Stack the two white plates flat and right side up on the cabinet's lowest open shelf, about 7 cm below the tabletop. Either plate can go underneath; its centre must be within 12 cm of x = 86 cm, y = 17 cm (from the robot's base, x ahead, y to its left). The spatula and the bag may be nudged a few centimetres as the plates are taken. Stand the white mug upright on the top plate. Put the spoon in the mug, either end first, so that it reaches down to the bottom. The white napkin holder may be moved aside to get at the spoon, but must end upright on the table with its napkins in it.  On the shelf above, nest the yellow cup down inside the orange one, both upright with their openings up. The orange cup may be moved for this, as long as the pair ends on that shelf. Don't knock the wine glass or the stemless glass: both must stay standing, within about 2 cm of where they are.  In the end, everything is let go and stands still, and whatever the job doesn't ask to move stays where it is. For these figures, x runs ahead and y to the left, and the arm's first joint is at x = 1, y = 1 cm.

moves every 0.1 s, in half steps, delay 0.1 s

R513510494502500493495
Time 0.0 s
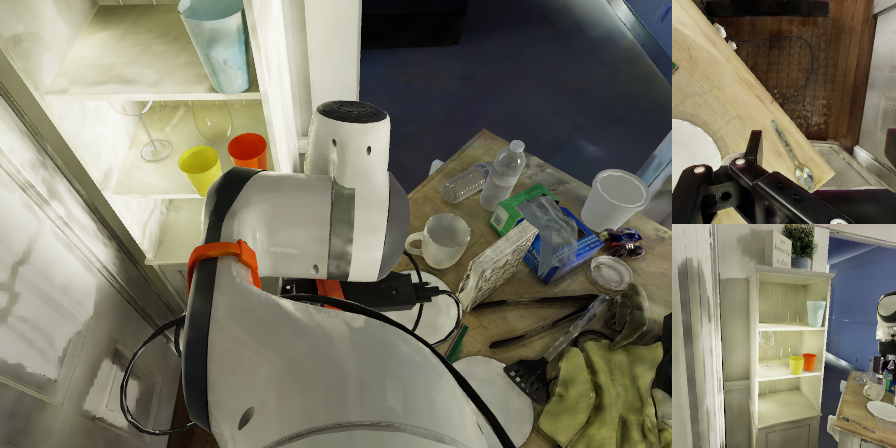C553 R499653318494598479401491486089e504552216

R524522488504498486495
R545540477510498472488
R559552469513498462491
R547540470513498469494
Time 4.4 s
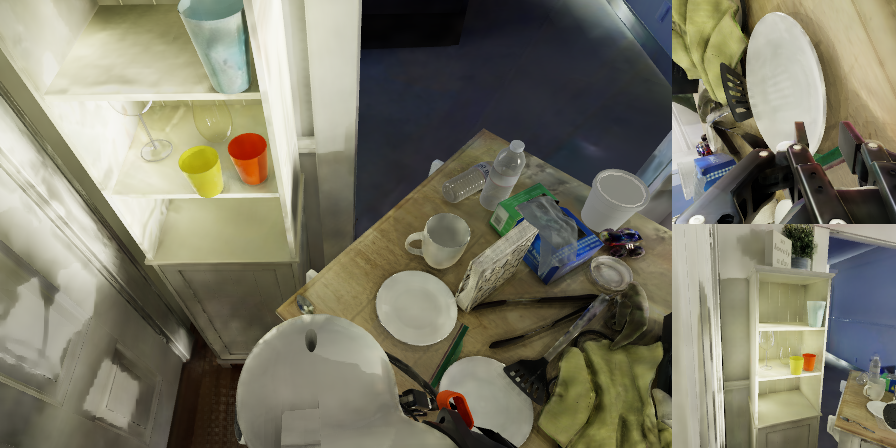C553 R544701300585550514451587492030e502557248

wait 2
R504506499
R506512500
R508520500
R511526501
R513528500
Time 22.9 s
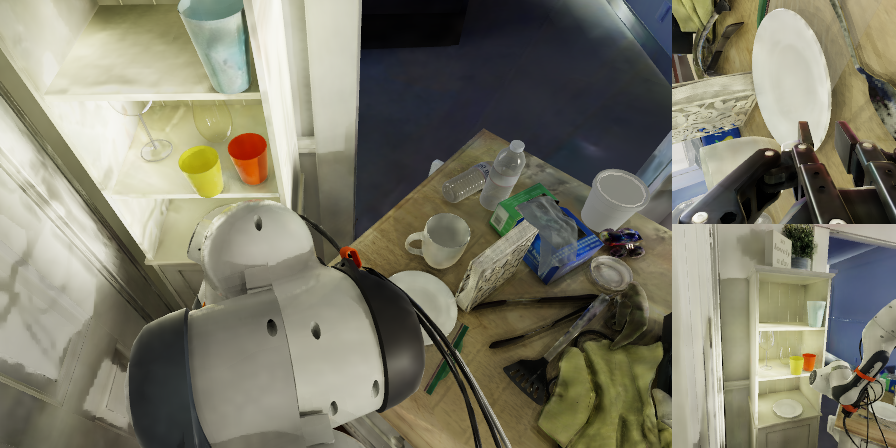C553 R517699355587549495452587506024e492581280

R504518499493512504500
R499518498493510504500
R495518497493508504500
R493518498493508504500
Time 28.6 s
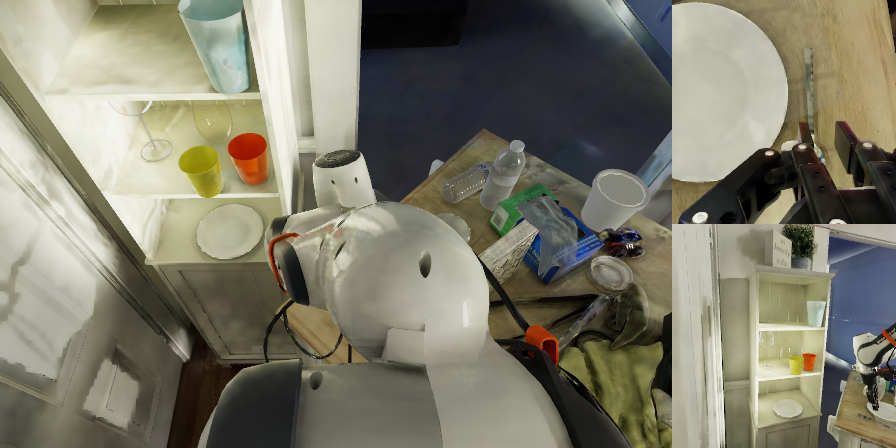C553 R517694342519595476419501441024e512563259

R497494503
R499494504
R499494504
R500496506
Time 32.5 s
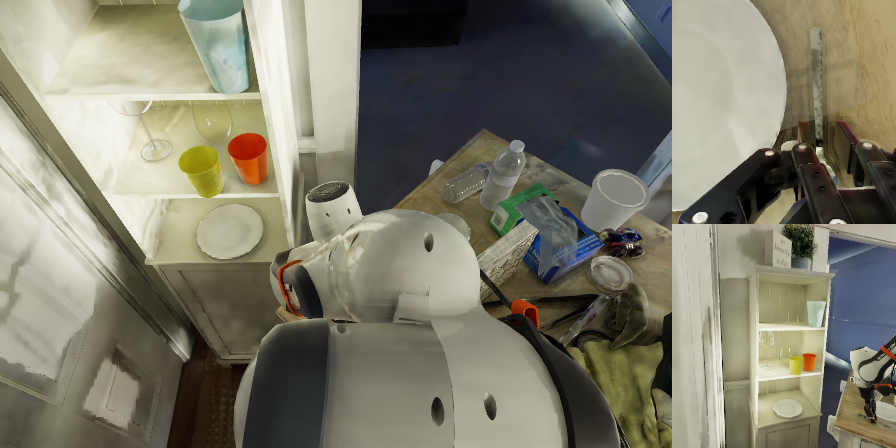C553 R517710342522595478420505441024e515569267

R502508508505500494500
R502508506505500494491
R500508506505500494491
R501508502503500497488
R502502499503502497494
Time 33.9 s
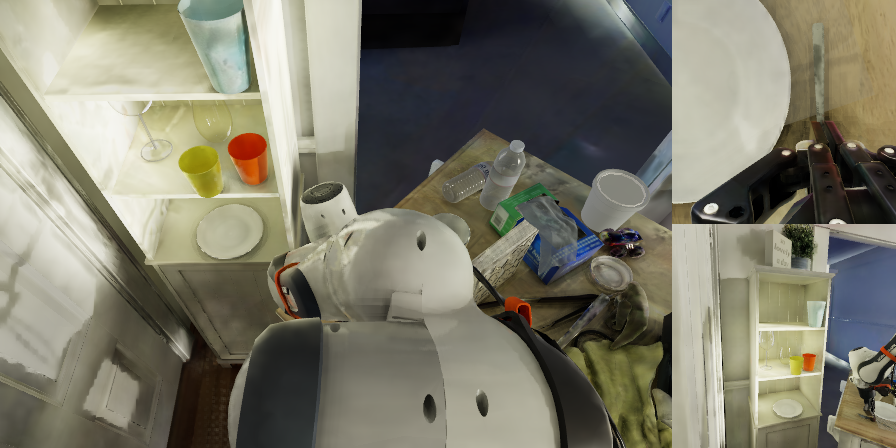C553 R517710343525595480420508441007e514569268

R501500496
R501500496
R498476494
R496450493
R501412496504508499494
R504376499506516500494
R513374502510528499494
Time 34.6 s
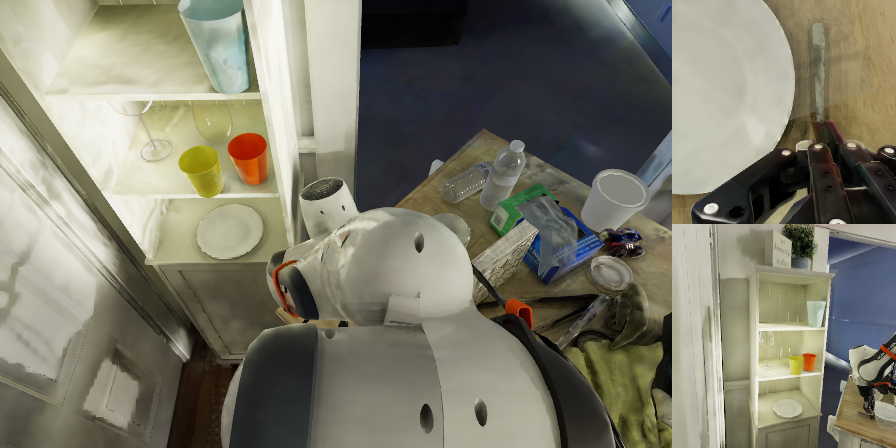C553 R517706345525595481419510443007e513568265

R523384507514538498494
R532404509518546496494
R539422511518552496494
R539430511518554496494
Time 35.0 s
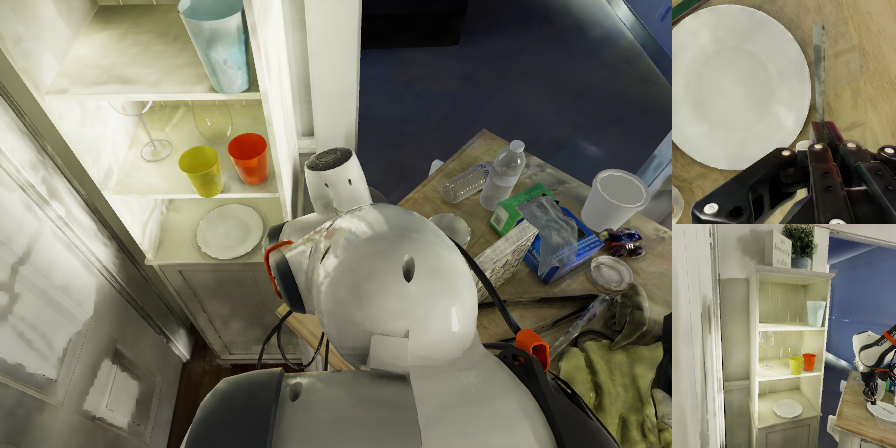C553 R520691348524596486410517459007e510562257

R536432516518554498494
R534430521518554498494
R533428523521554500494
R534428523521554500494
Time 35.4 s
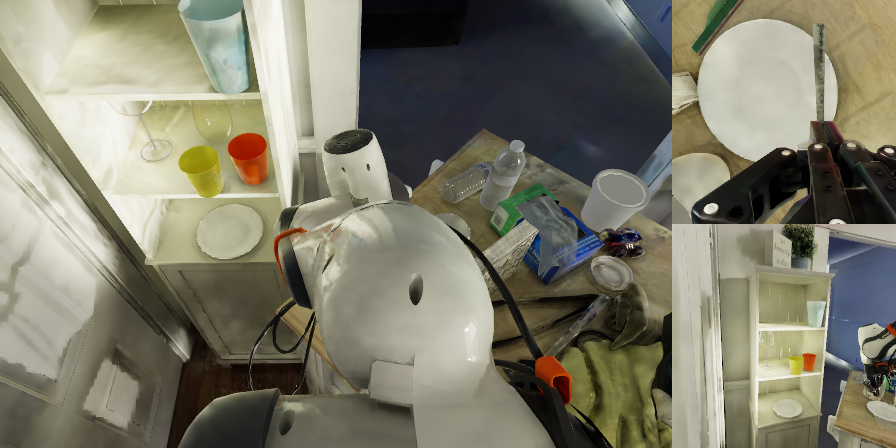C553 R527683352524597491404523486007e509560254

R534430523521552500494
R538436526521552500494
R541442529521552500494
R544450534521552500494
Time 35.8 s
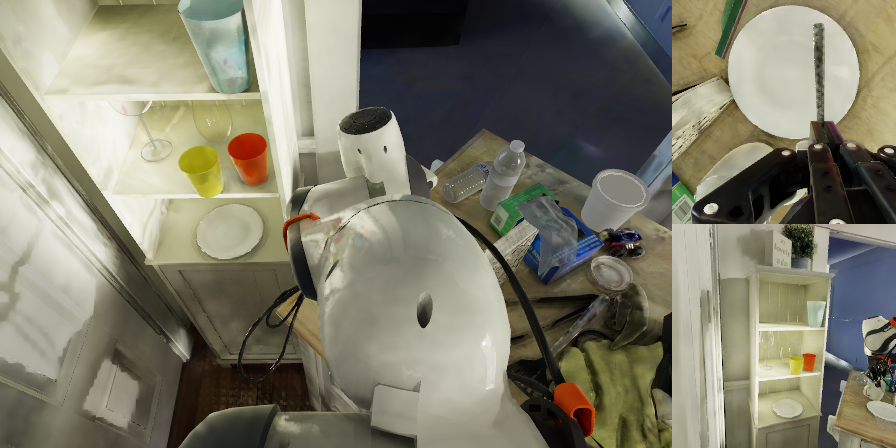C553 R533674357525597496404525515007e509559251

R547456537521552500494
R551464543521552500494
R552472546523552499494
R556478552522552497494
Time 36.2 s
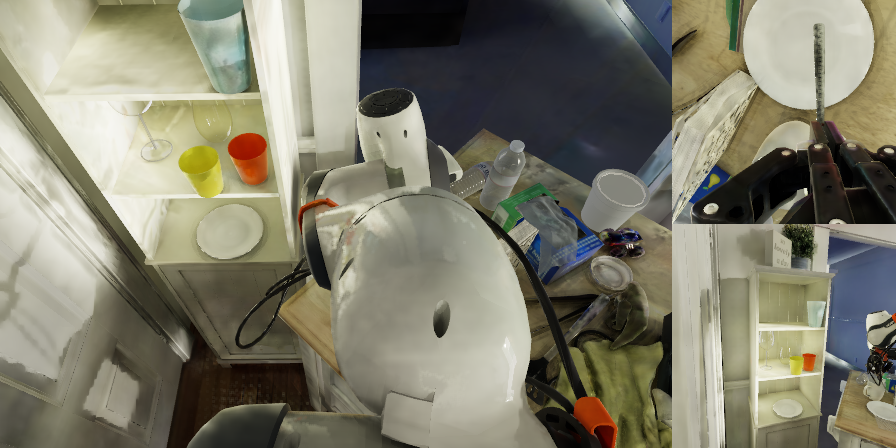C553 R540668362526597500413523542007e510559251

R557484553522552497494
R557486555522550497494
R556486558520550498494
R556484558520550496494
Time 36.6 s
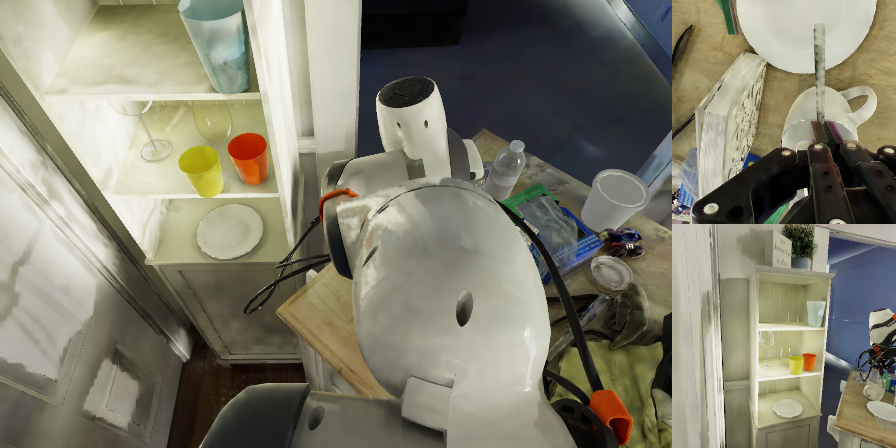C553 R549665368529596505428518567007e512560254

R557482560520550496494
R555482560522550495494
R552484557520546496494
R542488546514536498494
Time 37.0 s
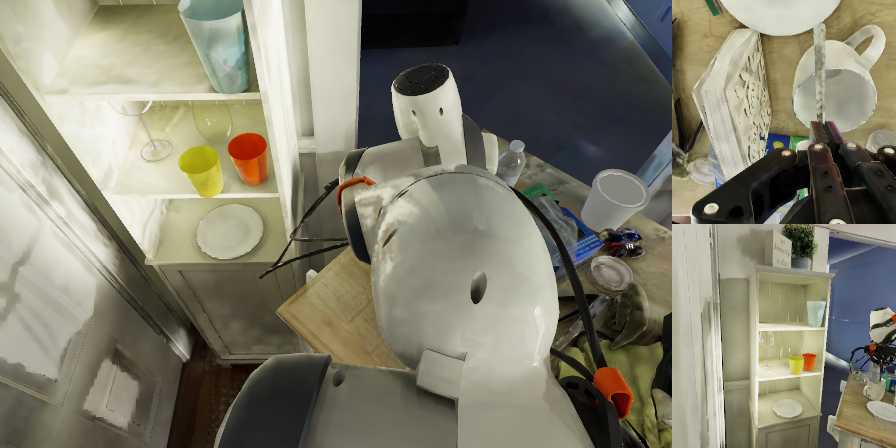C553 R557662375533594508448511585007e514563258

R535490539512530498494
R530492535510526497494
R526492530508522498494
R523494526506518498494
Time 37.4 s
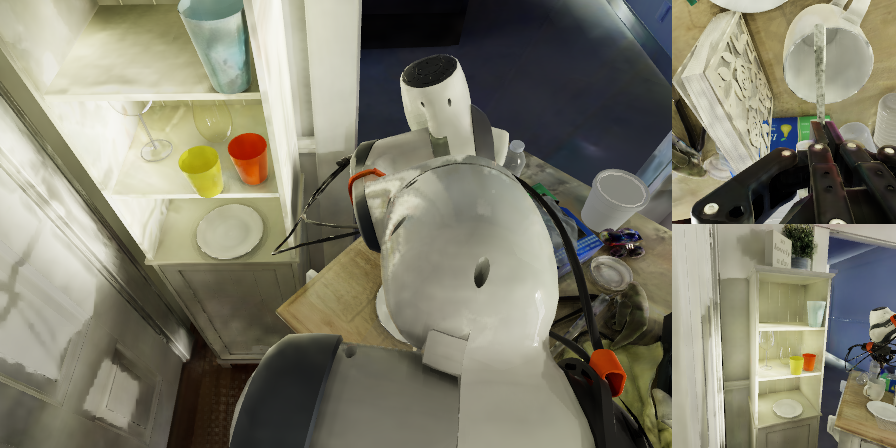C553 R562661380535593510462505592007e515565261

R522494522504516499494
R517496515502512499494
R517496514502510499494
R517494514502512499494
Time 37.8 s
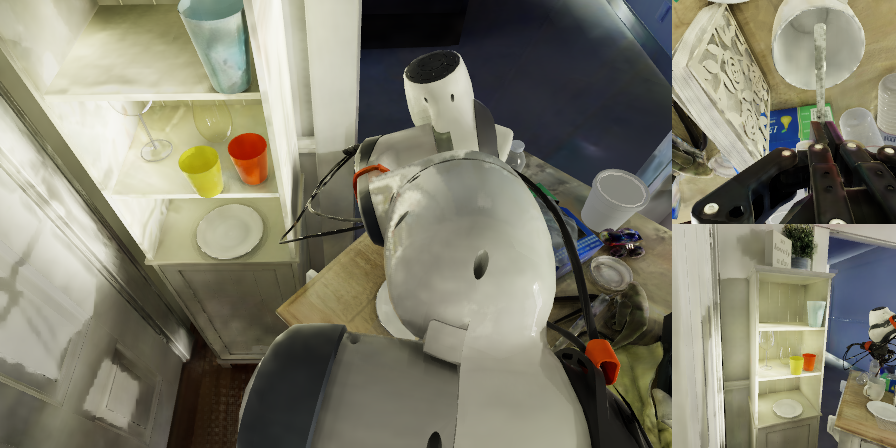C553 R565660383537592511469501595007e516566263

R517494515502512499494
R514494512500510500494
R509496510497506499494
R506498505
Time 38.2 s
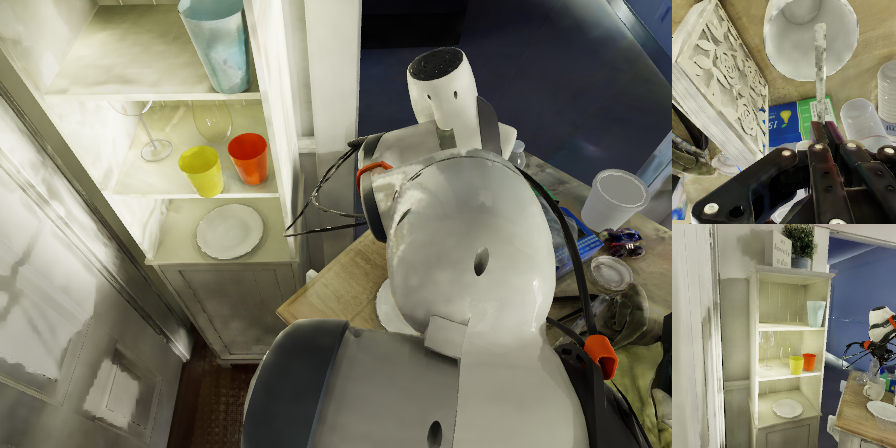C553 R566659385537592511474499596007e516567264

R504500501
R504500499
R506498498
R504498499
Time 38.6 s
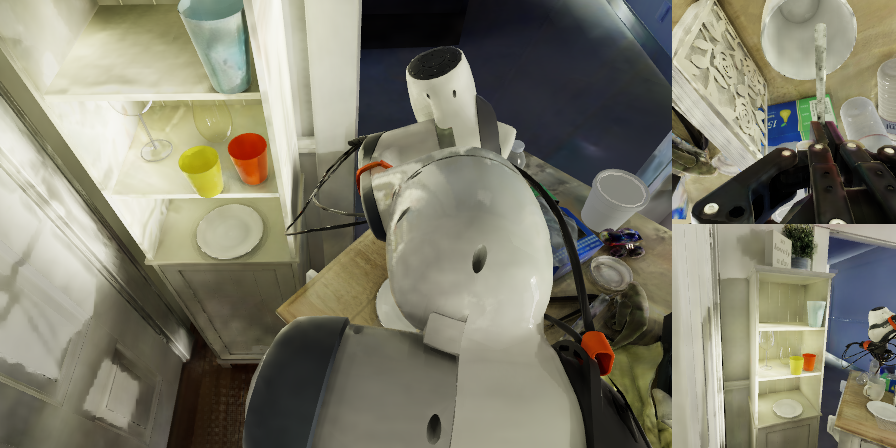C553 R566660385538592511475499597007e516568265

hold
hold
hold
hold
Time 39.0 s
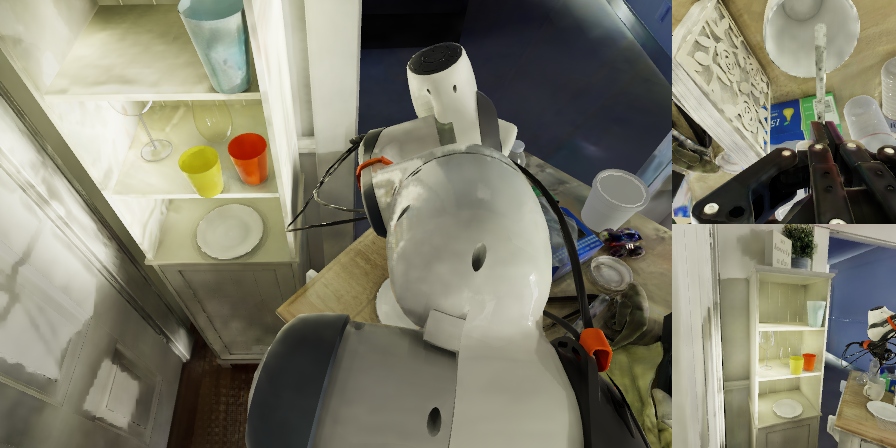C553 R567659385538592509476501597007e516568266

hold
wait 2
R500512500502500493494
R502524499504500486494
R500540500508500479494
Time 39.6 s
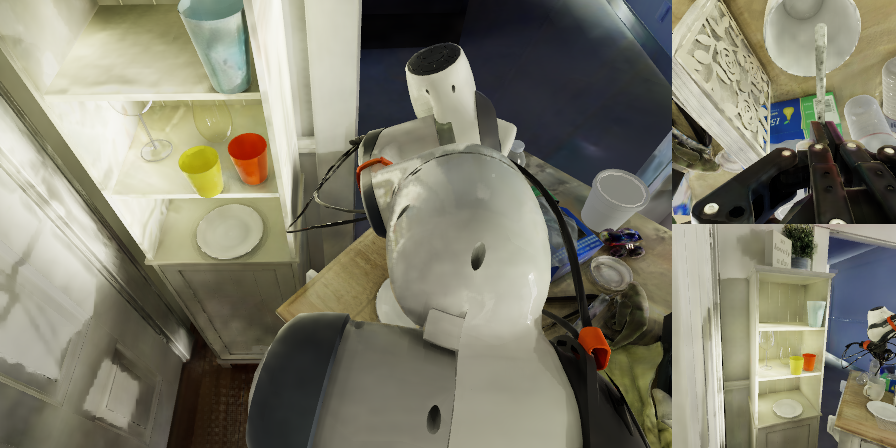C553 R567660385540591509475502597007e516568266

R498556501511500474494
R497564497512500473494
R496568495512500473494
R494570494513500475494
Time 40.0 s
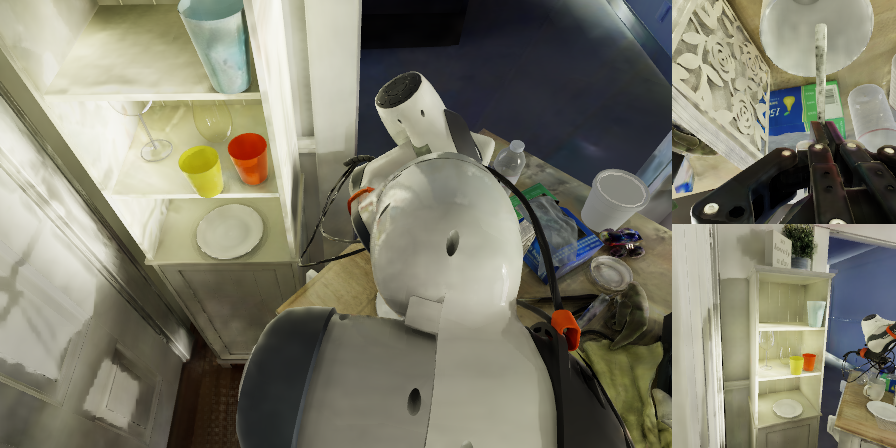C553 R568666386553584511475503597007e514570268

R494570494511500476494
R489570493511498482494
R487564493508498487494
R489548493506498494494
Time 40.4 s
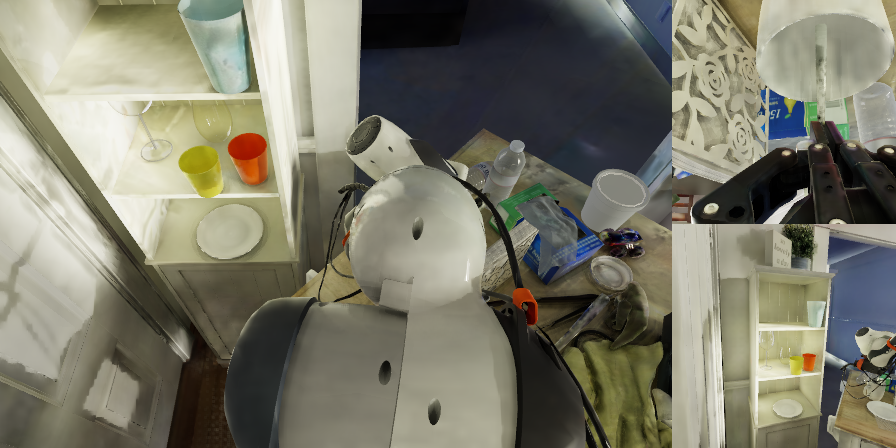C553 R568676386564575514476503597007e511572272

R492538494507498496494
R492532494506498498494
R491532492506498500494
R491530492
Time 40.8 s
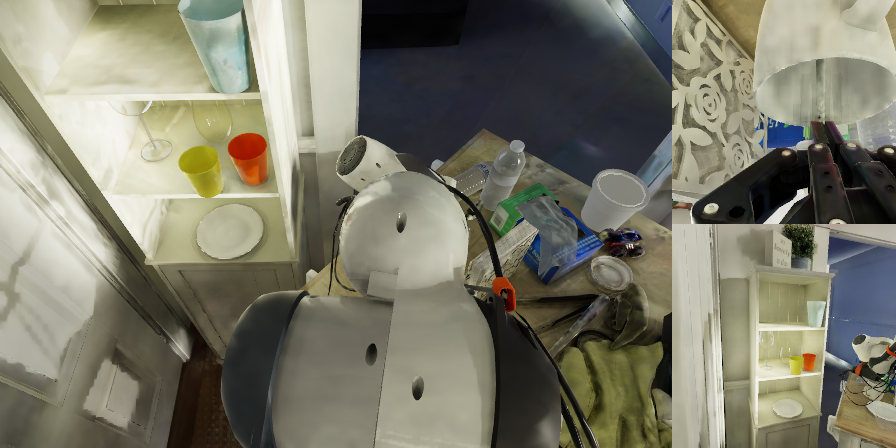C553 R567681386568572515476503597007e510574274

R491528492504498501494
R491528492
R489528493504500501494
R489530491
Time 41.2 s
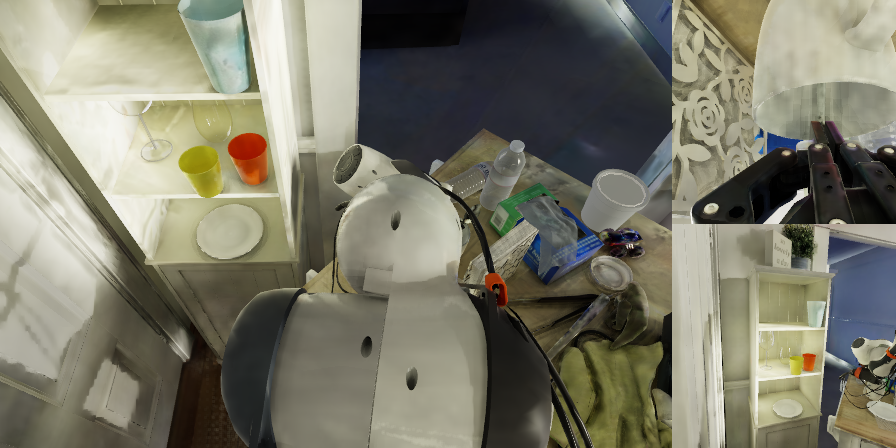C553 R567684386569571515476503597007e510576276

R489524493
R491518492
R494512494
R494510494
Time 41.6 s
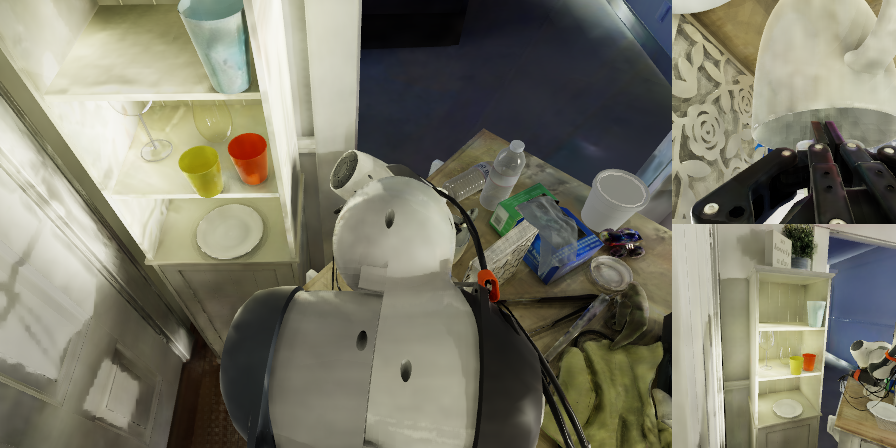C553 R566686386570570515476503597007e509577277

R494508494
R494508494
R496508493
R496506493
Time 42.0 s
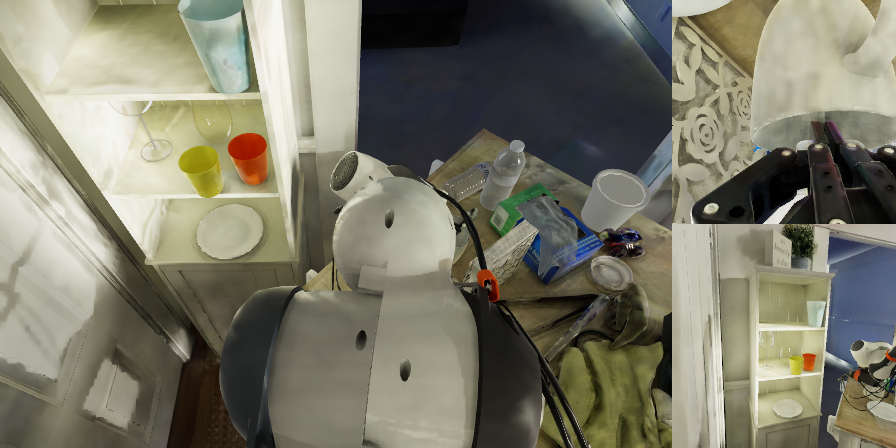C553 R566687386569571516476502597007e509577277

R498502492
R496498495
R497494497
R499492498
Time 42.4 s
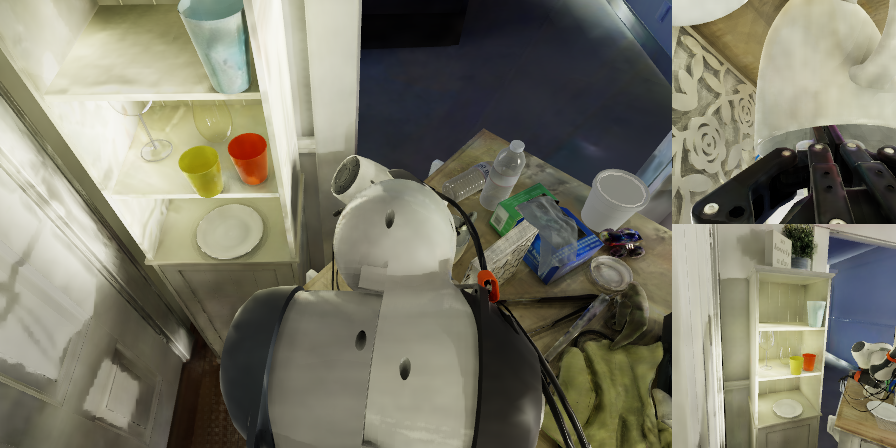C553 R566688385568571516476501597007e509577277

R499492498
R501494496
R501496496
hold
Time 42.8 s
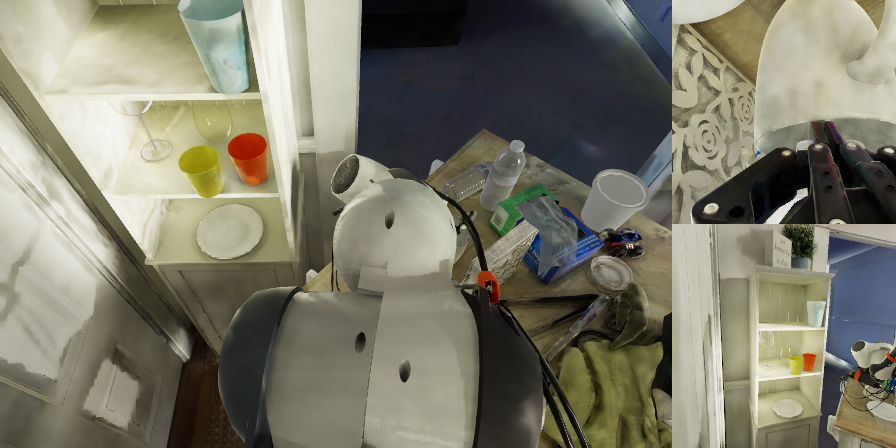C553 R565687385568571517476501597006e509576276

hold
hold
hold
hold
R501502502499498498514
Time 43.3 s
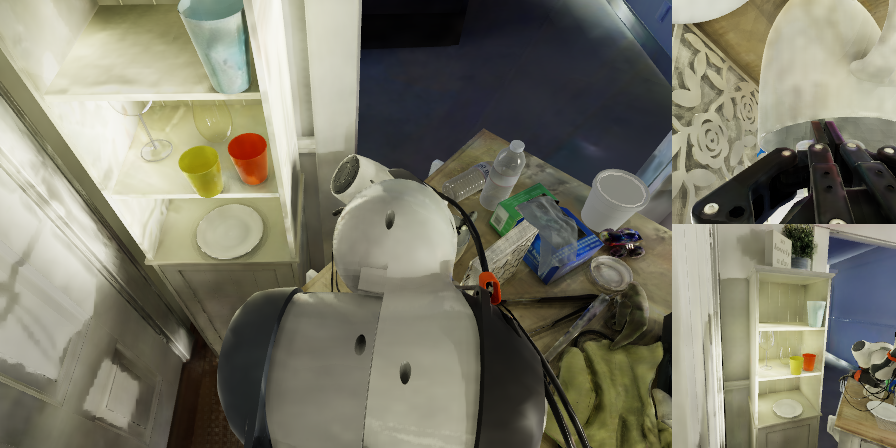C553 R565687385568571517476501597006e509576276

R501502502499498498514
R501502502500500500513
hold
hold
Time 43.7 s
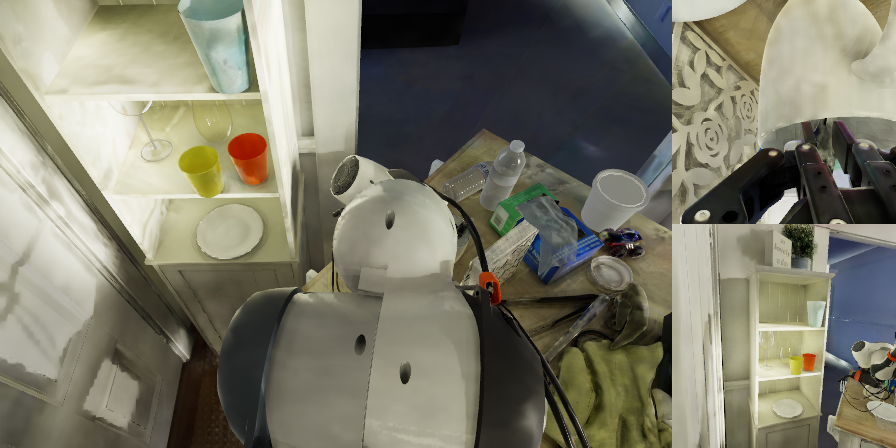C553 R566687385568571517475501597021e509576276

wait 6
R487484498
R474468496
R459448490
R449432485
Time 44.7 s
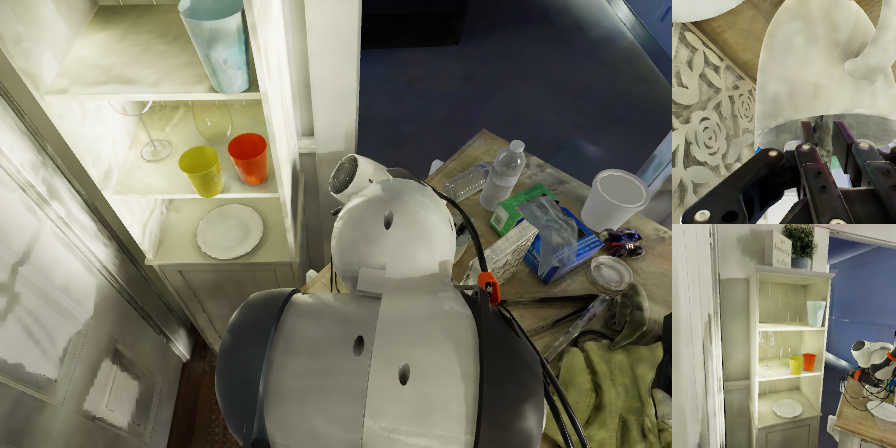C553 R564686385568571518475500597021e508575275

R437430467491496497500
R429434455482492495500
R426456444467486494500
R427476435455480491500
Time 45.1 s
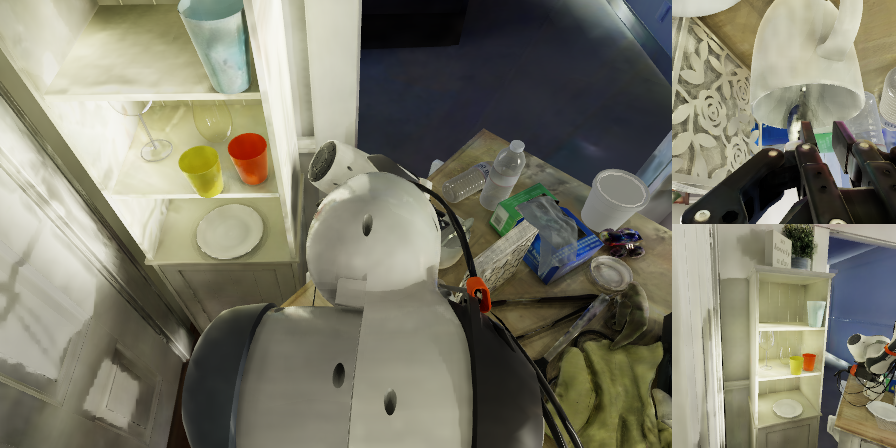C553 R556677384569570518473502596021e505571271

R431492434449476491500
R433500435446476490500
R436502436446474490505
R437502440446474490505
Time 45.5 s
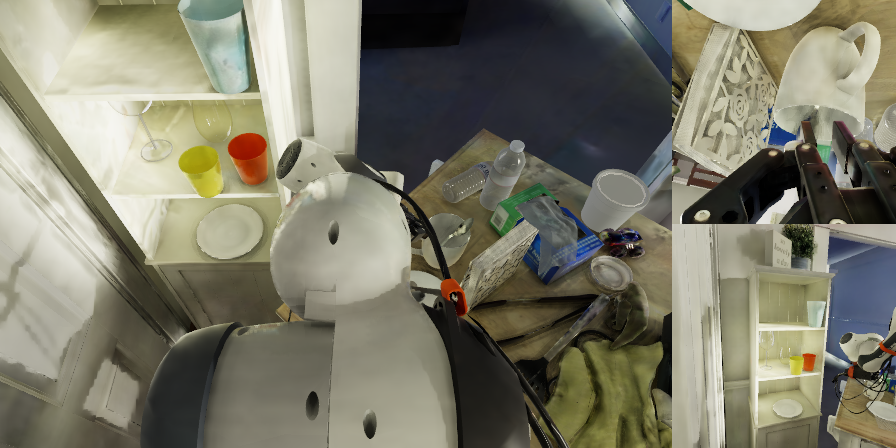C553 R545676377571570510464524590021e502568268

R440508441446474490500
R443512445446474490500
R448522447446474490500
R451532452444474490500
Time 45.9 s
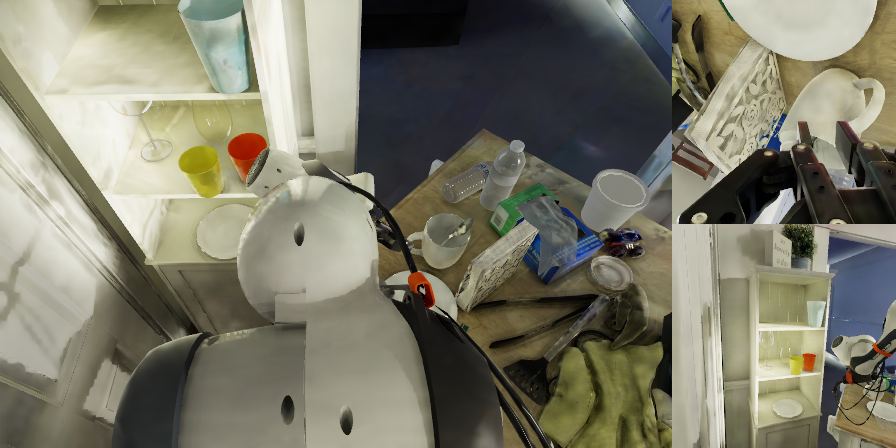C553 R536678370574567503455546577026e498569268

R455546458444474488500
R457556463444476488500
R459562469444476488500
R460562473444476488500
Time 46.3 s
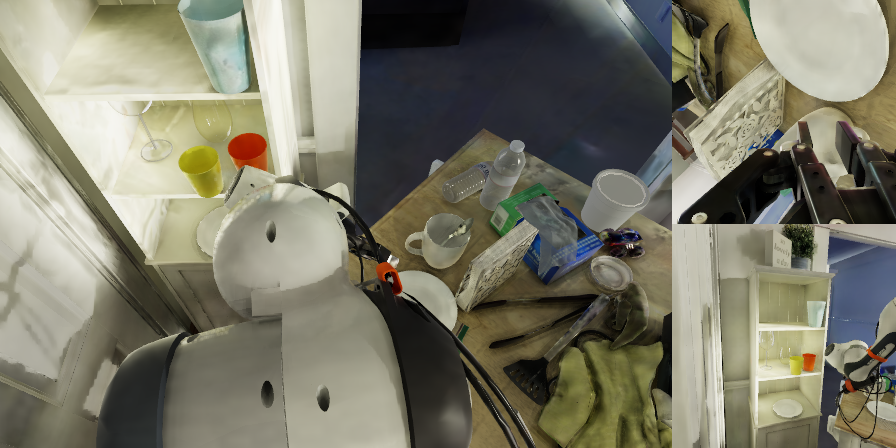C553 R529684363578563496450566556026e495571270

R462558478446476490500
R464552484451478490500
R472540490460482492500
R475532495466486492500
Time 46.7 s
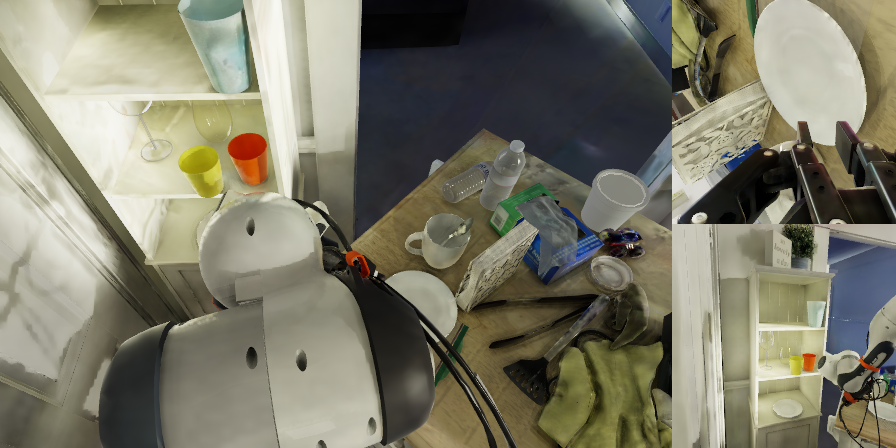C553 R523694358581557492448579533026e491576275

R480524498470488493500
R484518501473488494500
R484516501477490495500
R486512502479492494500
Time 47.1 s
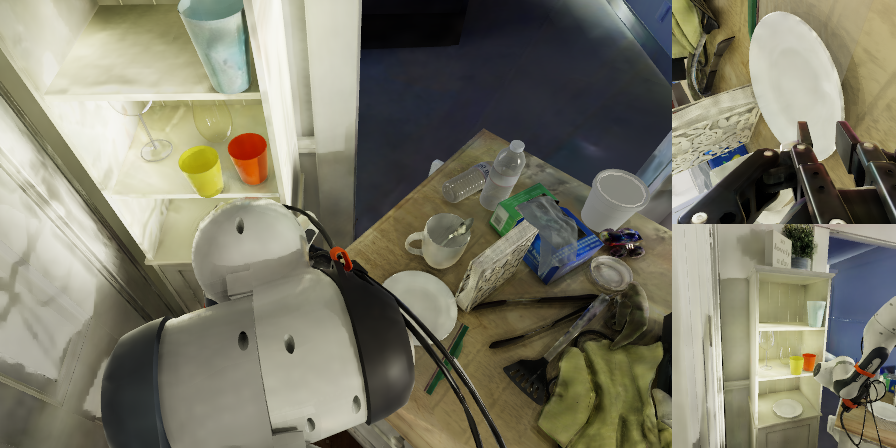C553 R520698356583554490448583520026e489579278

R490508503484494495500
R491508505484494495500
R489508504484494495500
R489510504484492495500
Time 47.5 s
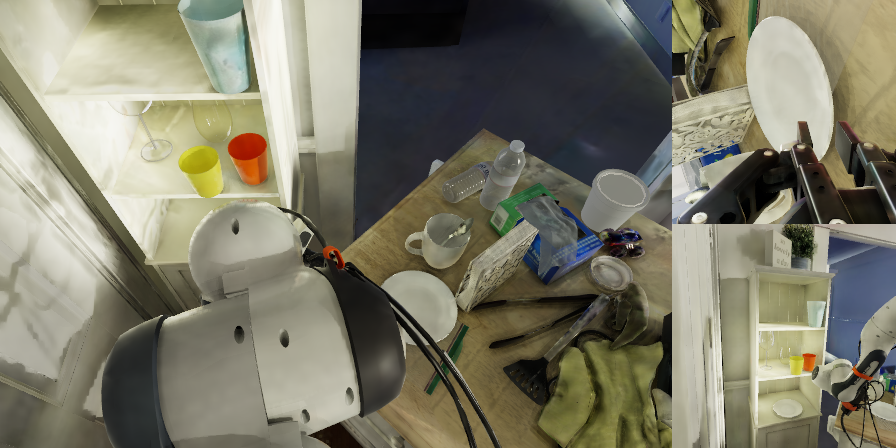C553 R519700355584552489449585514026e488581279

R489506504486494496500
R492502507488496495500
R496498508491496497500
R499496509492498496500
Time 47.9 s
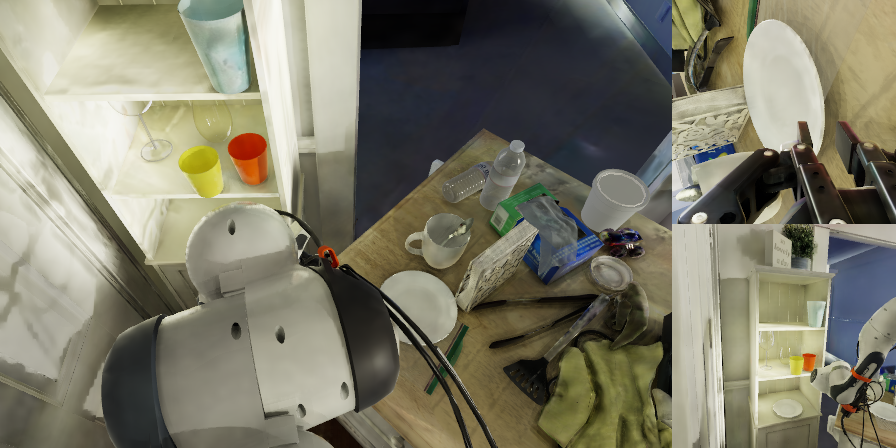C553 R518702354585551489450586509026e487582280

R499496509493498498500
R499496509495498497500
R499498509
R497500505
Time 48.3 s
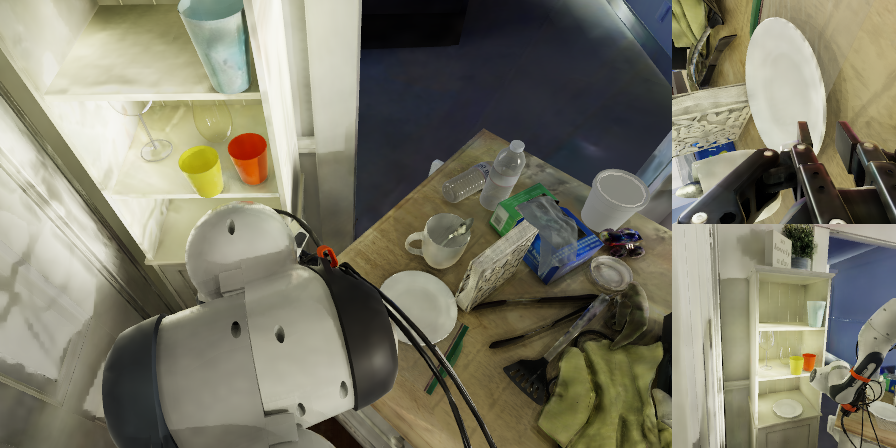C553 R518701355586550488450586507026e487583281

hold
hold
hold
R504500501
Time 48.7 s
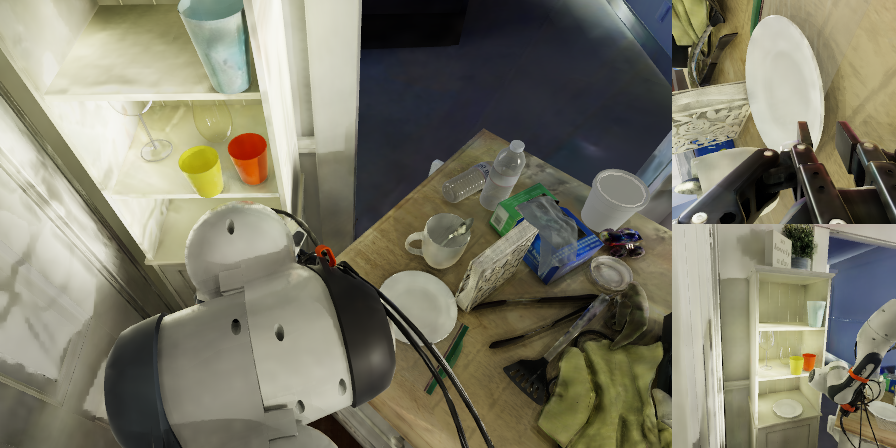C553 R517702355586550488451587506026e487584281

hold
hold
hold
hold
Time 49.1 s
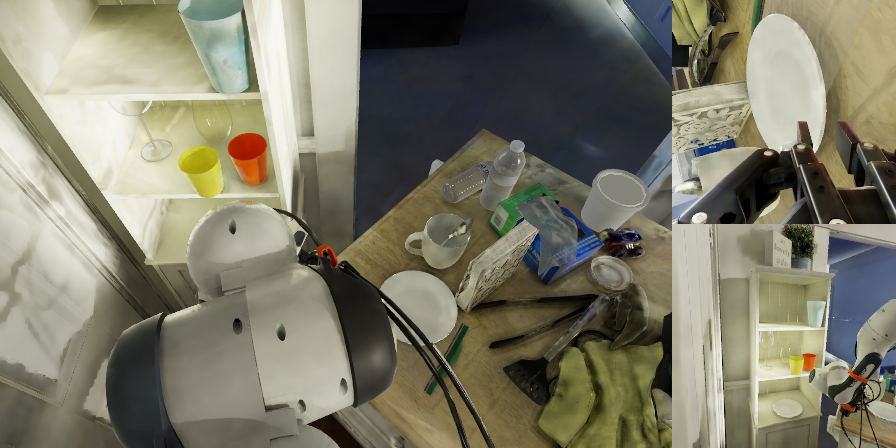C553 R518701356586550488451587506026e487584281

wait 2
R502508499
R506516498
R508524498
R510532499
R512532498
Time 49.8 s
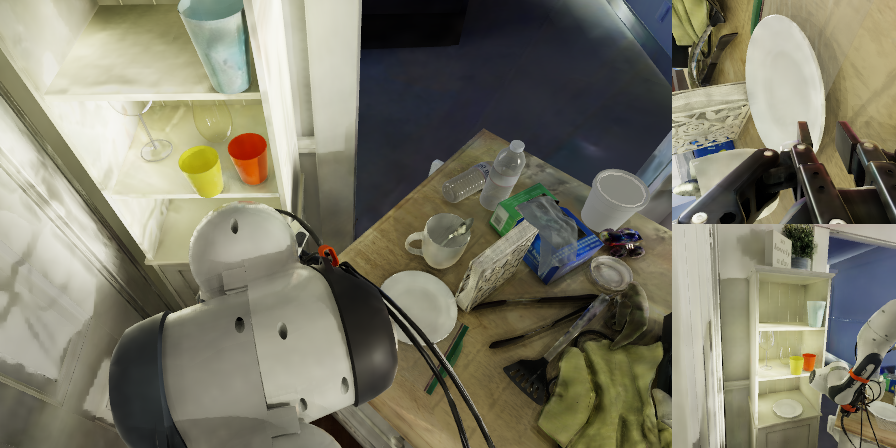C553 R518702355586549488451587506026e487584282

R513532500
R515526502
R515524502
R520520502
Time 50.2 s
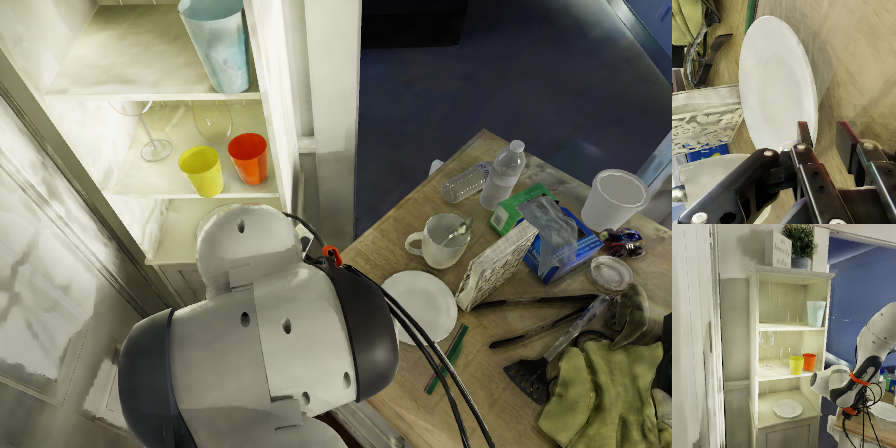C553 R520706355586549487451587504026e488586283

R521520502
R525518499
R529516497
R530514495
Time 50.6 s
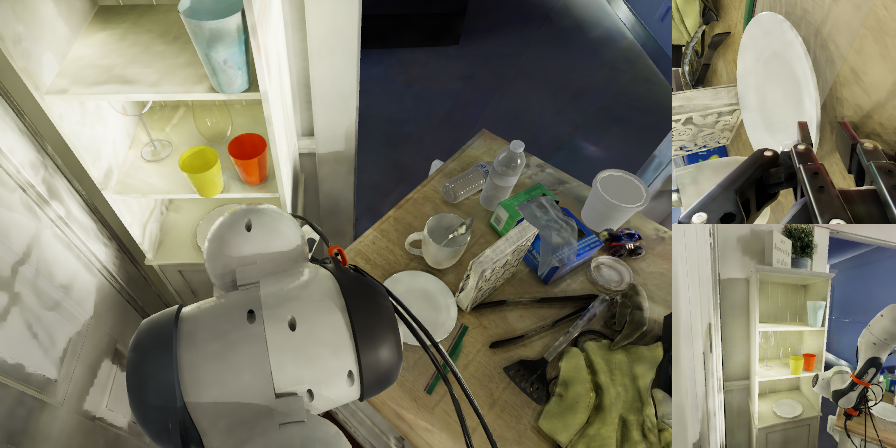C553 R523707355586549487451587504026e489586284

R529514493
R528514489
R526514488
R519514488
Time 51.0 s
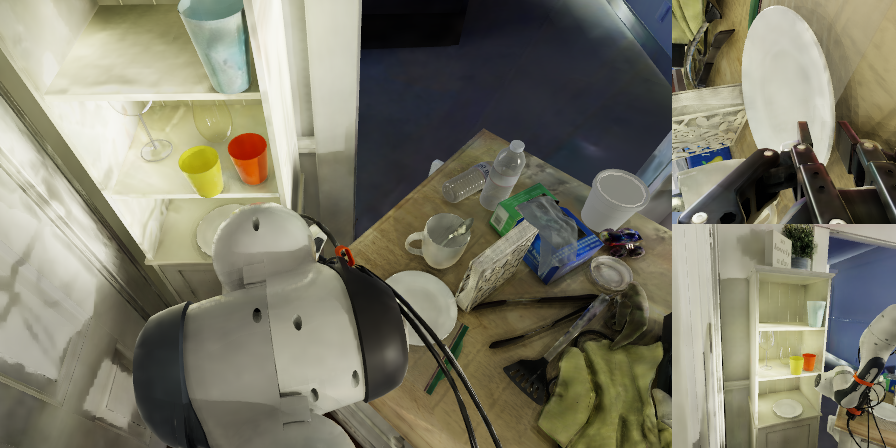C553 R527707355587548487452587505025e490586284

R513510488
R507506487
R504500486
R502496487
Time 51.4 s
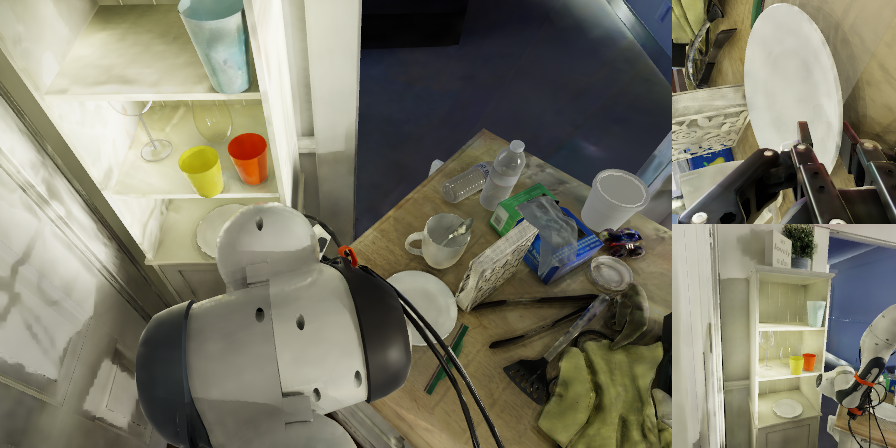C553 R528707356587548487452588505025e490586284

R502496487503500503475
R502496487503500503475
R503496489503500503478
R503496489503500503488
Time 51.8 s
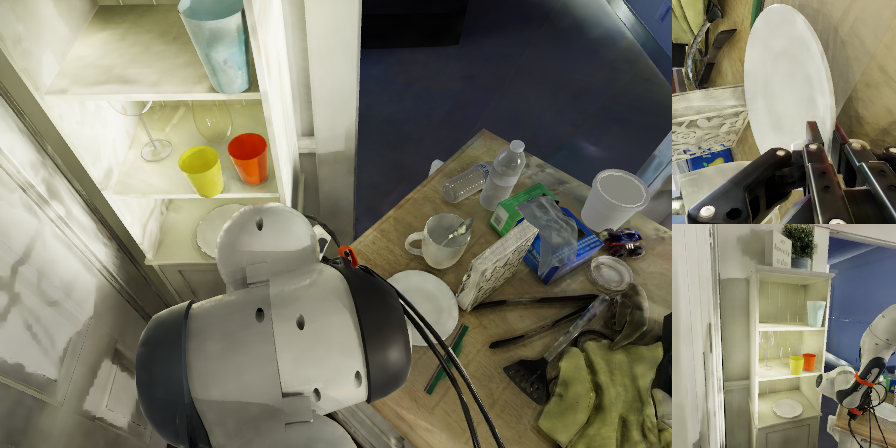C553 R528707355587548487452587505009e490586284

R503494489503500503495
R503492491
R503490491
R502490493
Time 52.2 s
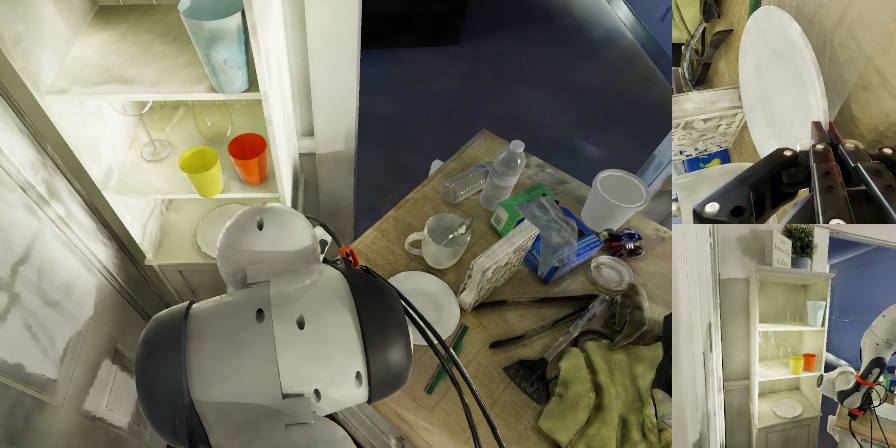C553 R528708355586549488451587504005e491586284

R500492494
R499496496
hold
R496502499
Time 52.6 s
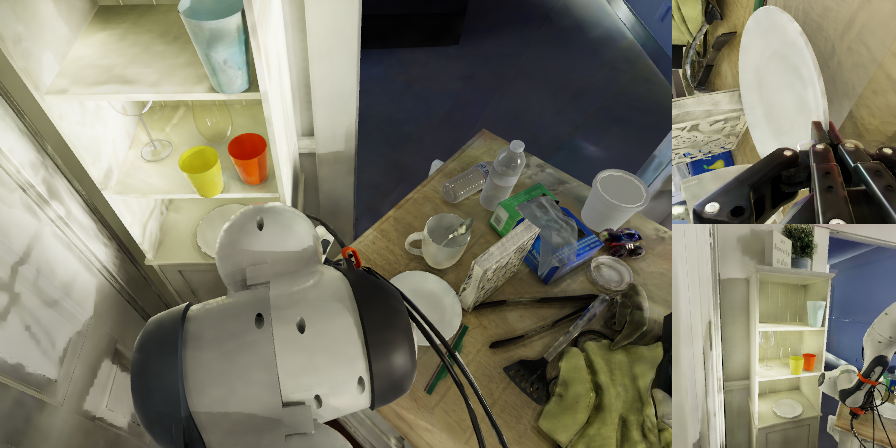C553 R529706354586550488450587505005e491584282

R496502501
R496502501
hold
hold
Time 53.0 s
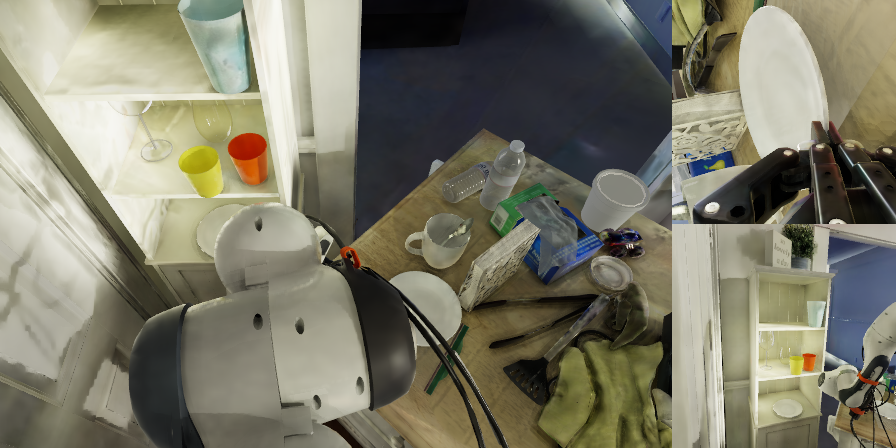C553 R529706354586550488450587506005e491584282

hold
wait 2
R483492505
R463484508
R440452510500498500496
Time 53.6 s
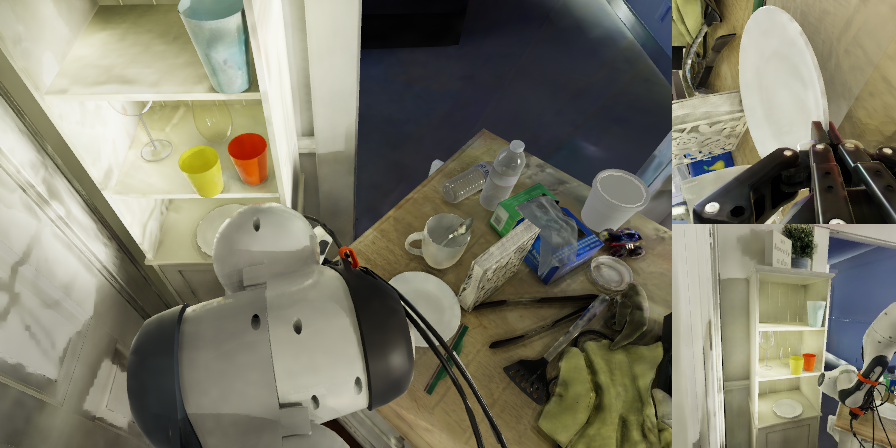C553 R528706354586550488450586506005e490583282

R423420509499496498496
R409424505499484496496
R403438499497472497496
R415462491495468497496
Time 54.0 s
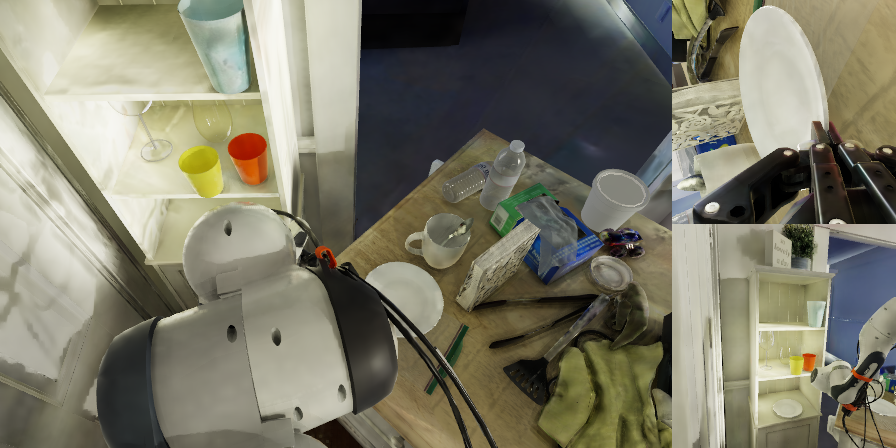C553 R516700356586551493450586506005e486581279

R422478485494464495496
R424484486494458495496
R436488491497462497496
R431488494497458497496
